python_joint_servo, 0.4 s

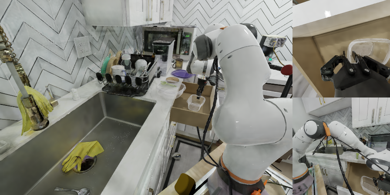R joints -27 49 -20 -87 22 133 -78, 505 -489 -143, 0 0 -100, -36 93 0, 34. Camera -62 405 425, 72 -48 -51, -55 -83 0
arm.servo_j([-0.473, 0.852, -0.357, -1.527, 0.392, 2.320, -1.363])
arm.gripper.move(0.034)

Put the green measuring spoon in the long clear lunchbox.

arm.servo_j([-0.419, 0.648, -0.396, -1.627, 0.342, 2.235, -1.340])
